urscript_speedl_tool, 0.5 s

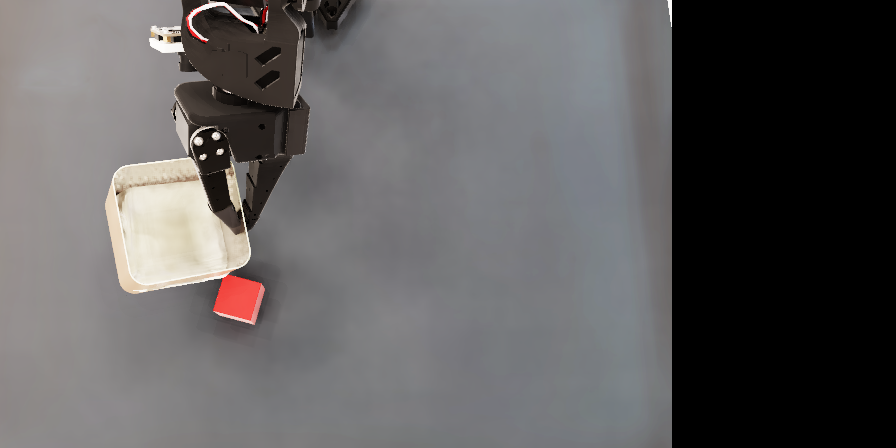R -71 430 110, -11 77 -62, 91 33 25, 2. Camera 551, 1 97 24, 100 -1 0

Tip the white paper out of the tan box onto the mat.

speedl(in_tool([-0.021, 0.033, -0.014, -0.10, -0.09, -0.58]), a=5)
rq_move(255)
